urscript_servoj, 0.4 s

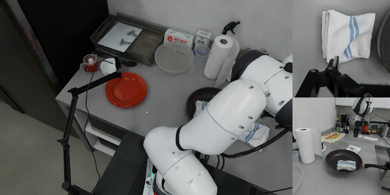R joints -31 40 -9 -104 25 133 -48, 492 -351 170, 3 26 -97, 16 95 26, 81. Camera -210 11 1162, 50 21 -84, 40 -92 0
servoj([-0.5403, 0.6899, -0.1569, -1.8233, 0.4413, 2.3293, -0.8347])
rq_move(23)

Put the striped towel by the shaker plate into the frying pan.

servoj([-0.6132, 0.9955, -0.1032, -1.6218, 0.4823, 2.4319, -0.9145])
rq_move(24)
